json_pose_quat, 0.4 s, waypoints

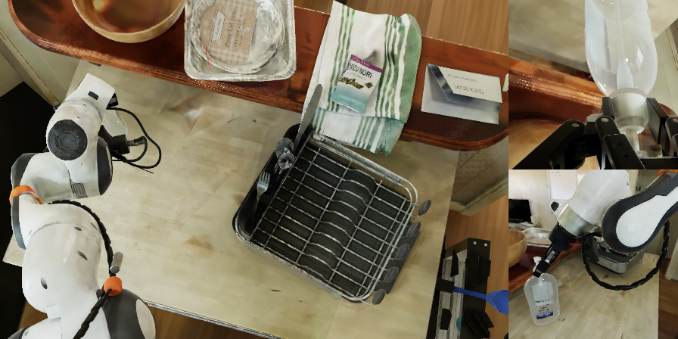R 676 384 241, 54 26 -80, -43 90 0, 30. Camera 221 -96 1518, 28 6 -96, 22 -98 0
{"arm": {"position": [0.676, 0.384, 0.241], "rotation": [0.308, -0.209, 0.926, 0.069], "gripper": 0.030}}

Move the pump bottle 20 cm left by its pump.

{"arm": {"position": [0.683, 0.410, 0.241], "rotation": [0.296, -0.205, 0.930, 0.069], "gripper": 0.000}}
